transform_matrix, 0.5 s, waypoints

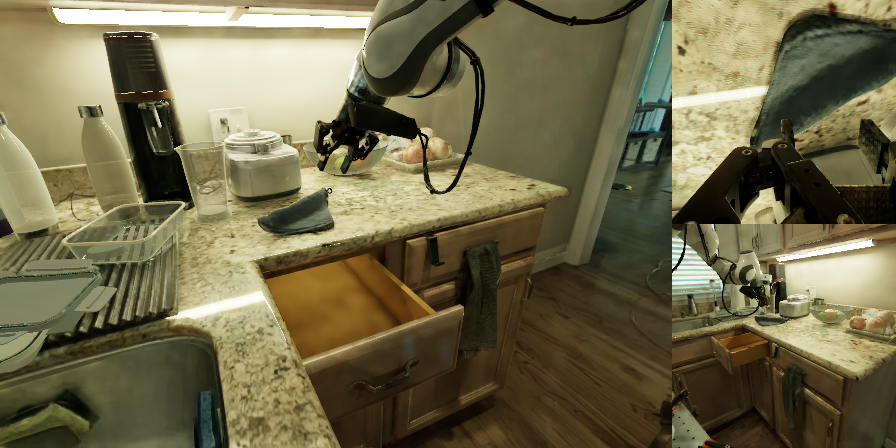R 739 298 138, 47 16 -87, 15 95 26, 51. Camera 149 697 312, 76 -51 -40, -57 -82 -4
matrix: -0.867 0.153 0.474 0.739 0.256 0.954 0.160 0.298 -0.427 0.259 -0.866 0.138; gripper: 0.051

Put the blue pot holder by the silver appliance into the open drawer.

matrix: -0.875 0.201 0.441 0.745 0.300 0.940 0.166 0.304 -0.381 0.277 -0.882 0.118
